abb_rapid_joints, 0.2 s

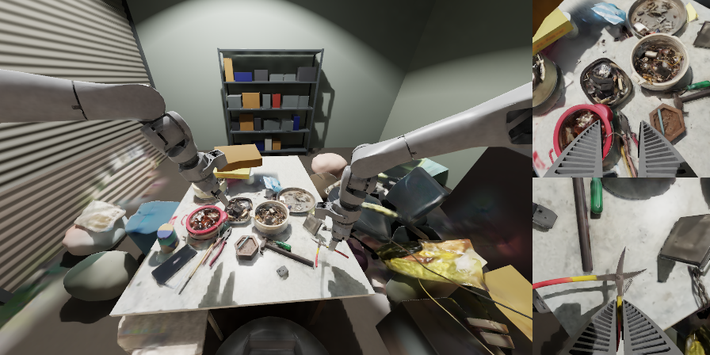R joints 68 -44 -143 -113 89 -53 8, 423 -239 83, 0 0 -100, 88 -47 0, 6. L joints -77 64 126 -118 -116 60 22, 525 212 252, 36 -12 -93, -62 -77 -14, 54. Base. Camera 47 26 665, 84 0 -54, 0 -100 0
T_ROB_R: MoveAbsJ [68.3,-44.2,-142.9,-112.7,88.9,-53.2,7.6], vmax, fine, tool0;
T_ROB_R: g_MoveTo 6.1;
T_ROB_L: MoveAbsJ [-77.3,63.6,125.8,-118.1,-115.8,60.0,21.7], vmax, fine, tool0;
T_ROB_L: g_MoveTo 54.2;
Set_base [0.0,0.0,0.0];

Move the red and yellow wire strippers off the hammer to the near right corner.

T_ROB_R: MoveAbsJ [68.3,-45.6,-144.0,-113.9,87.9,-52.6,6.9], vmax, fine, tool0;
T_ROB_R: g_MoveTo 0.8;
T_ROB_L: g_MoveTo 55.0;
Set_base [-0.2,0.0,0.0];
